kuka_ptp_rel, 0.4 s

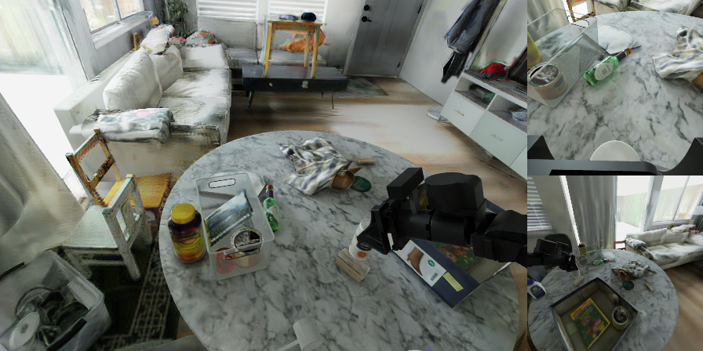R joints 2 85 61 -10 -2 -1, 423 19 150, 83 7 -55, 8 -100 0, 46. Camera 295 453 604, 59 -51 -63, -61 -79 6

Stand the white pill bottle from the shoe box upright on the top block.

PTP_REL {A1 -0.03, A2 0.33, A3 -2.50, A4 3.22, A5 -0.30, A6 -0.10}
GRIP(34.7)
